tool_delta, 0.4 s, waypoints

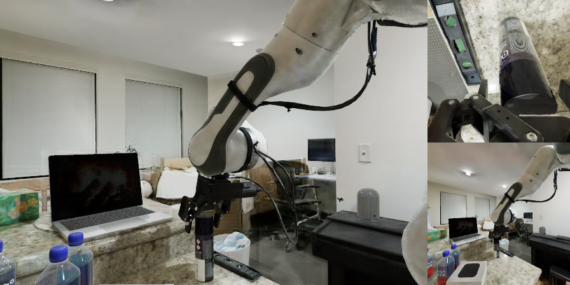R -35 231 720, -18 95 27, -85 -1 -53, 85. Camera 365, 0 -1 100, 100 1 0

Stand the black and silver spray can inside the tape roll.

R503498500502498500460
